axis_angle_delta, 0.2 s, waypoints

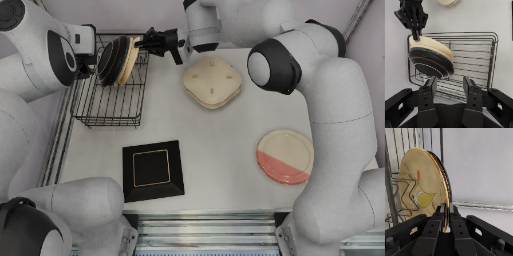R 628 224 189, 3 98 -21, 3 21 98, 5. L 423 323 336, 44 -7 -89, -90 -1 -44, 42. Camera -154 5 973, 48 3 -87, -1 -100 -4

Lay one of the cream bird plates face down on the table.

right position: 0.0 -1.4 -0.1; rotation: 0.96 -0.25 -0.09 3.5; gripper: 0.0
left gripper: 4.2
